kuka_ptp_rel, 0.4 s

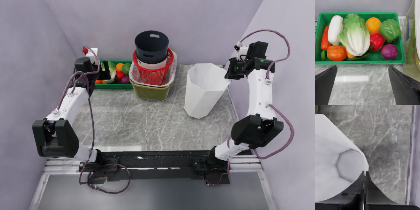R joints -17 94 102 -57 -14 -9, 399 -381 294, 69 7 -72, 2 -100 -8, 2. L joints -1 86 67 -3 0 0, 464 309 255, 93 1 -37, 1 -100 0, 89. Camera -124 6 864, 51 -2 -86, -1 -100 2

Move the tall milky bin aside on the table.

R: PTP_REL {A1 -3.64, A2 7.67, A3 8.15, A4 -0.29, A5 0.46, A6 0.34}
R: GRIP(0.0)
